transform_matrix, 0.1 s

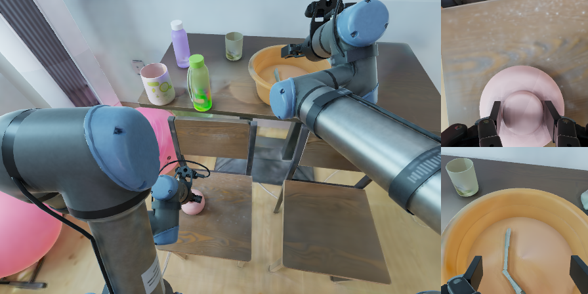R 726 -193 539, 76 10 -64, 13 -99 0, 87. L 412 183 73, 30 -7 -95, -21 -98 0, 46. Camera 74 -9 923, 58 8 -81, 9 -100 -4
right matrix: 0.638 0.127 0.759 0.726 0.079 -0.992 0.099 -0.193 0.766 -0.003 -0.643 0.539; gripper: 0.087
left matrix: 0.932 -0.207 0.299 0.412 -0.196 -0.978 -0.065 0.183 0.306 0.002 -0.952 0.073; gripper: 0.046

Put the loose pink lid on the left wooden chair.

right matrix: 0.638 0.126 0.760 0.726 0.079 -0.992 0.098 -0.193 0.766 -0.003 -0.643 0.539; gripper: 0.088
left matrix: 0.931 -0.208 0.300 0.413 -0.198 -0.978 -0.065 0.183 0.307 0.002 -0.952 0.072; gripper: 0.006
